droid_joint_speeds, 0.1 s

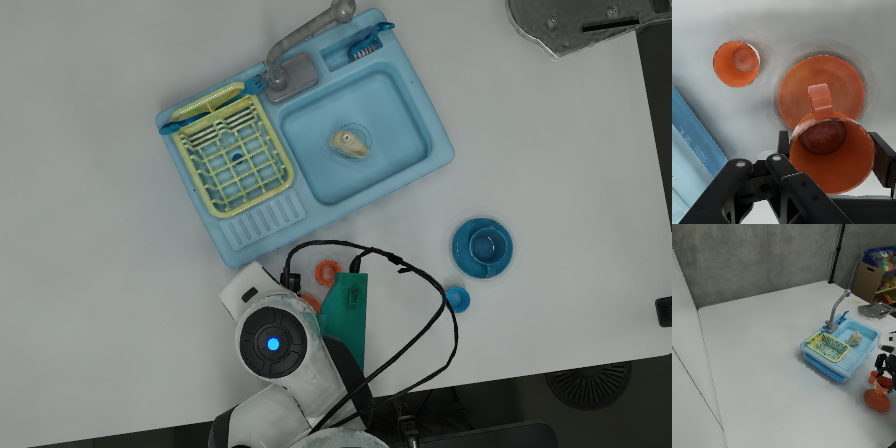R joints -12 20 11 -151 -24 170 -53, 404 40 113, -1 1 -100, -97 22 1, 60. Camera 459 -38 1154, 7 -1 -100, -17 -99 0

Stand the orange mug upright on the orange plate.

[0.27, 0.28, -0.30, 0.06, -0.08, 0.23, 0.04, 0.77]
